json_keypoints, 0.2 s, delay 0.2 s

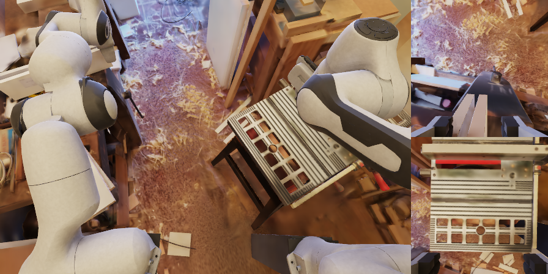R 400 -215 265, -1 -1 -100, -84 -55 1, 77. L 772 509 57, 5 16 -99, -89 -44 -11, 44. Camera 72 62 852, 37 2 -93, 4 -100 0
{"right": {"points": [400.8, -213.8, 385.5, 440.6, -188.0, 265.1, 359.7, -241.1, 265.8]}, "left": {"points": [766.0, 489.9, 175.0, 743.3, 494.6, 53.0, 800.5, 522.7, 60.3]}}

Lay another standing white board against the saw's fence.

{"right": {"points": [400.8, -214.0, 385.5, 441.2, -187.7, 265.2, 359.4, -241.4, 265.8]}, "left": {"points": [743.1, 524.7, 174.1, 719.2, 528.8, 52.0, 778.5, 557.9, 59.5]}}
